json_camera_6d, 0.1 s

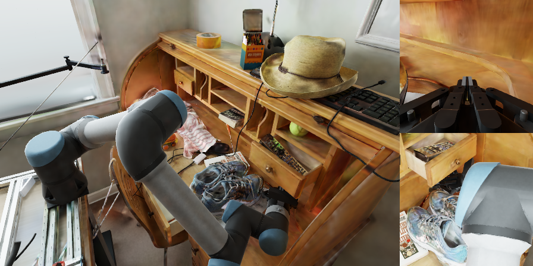R 317 223 882, 39 -30 87, 91 24 -33, 1. Camera 856, 0 -81 -58
{"arm": {"position": [0.317, 0.223, 0.882], "rotation": [0.108, -0.926, -0.362, 0.914, 0.235, -0.329], "gripper": 0.001}}

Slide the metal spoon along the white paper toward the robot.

{"arm": {"position": [0.317, 0.226, 0.881], "rotation": [0.111, -0.925, -0.362, 0.914, 0.238, -0.328], "gripper": 0.000}}
